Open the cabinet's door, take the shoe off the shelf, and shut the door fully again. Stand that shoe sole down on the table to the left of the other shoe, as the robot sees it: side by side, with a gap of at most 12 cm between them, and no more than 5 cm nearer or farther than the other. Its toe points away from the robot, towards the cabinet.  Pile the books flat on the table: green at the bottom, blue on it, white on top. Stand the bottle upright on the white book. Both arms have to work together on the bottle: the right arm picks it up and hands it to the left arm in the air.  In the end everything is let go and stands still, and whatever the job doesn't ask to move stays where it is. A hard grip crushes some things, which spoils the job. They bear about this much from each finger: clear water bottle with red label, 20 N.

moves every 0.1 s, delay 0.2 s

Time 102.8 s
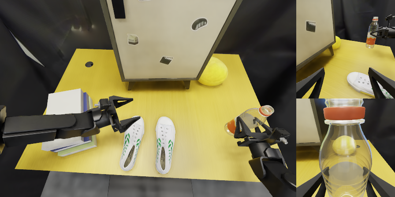C560 R591615298499510600600501501059e631564205 L490609306593507537537499407077e388555274

R439484513501470499500
R439483513502470500500
R440482513502470500500
R442485513502471499500
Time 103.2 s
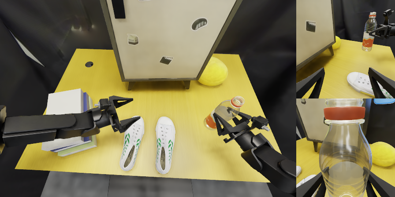C560 R565609303456510589590502544059e635562218 L490609306593507537537499407077e388555274

R443486514503471499500
R442489515502472499500
R437488516502472500500
R435487515501471501500
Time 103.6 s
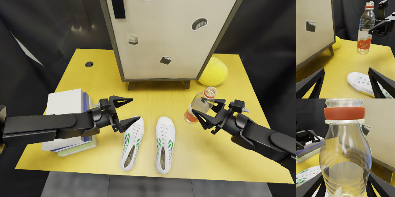C560 R541602307422510562562501579059e633564234 L490609306593507537537499407077e388555274

R442489516501474501500
R447490517501477501500
R458495512500482500500
R466496512500487501500
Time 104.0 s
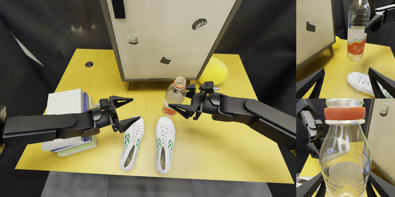C560 R518597310404509525525500597059e624570254 L490609306593507537537499407077e388555274

R482500506500493500500
R491502505
R496502501
R495502500
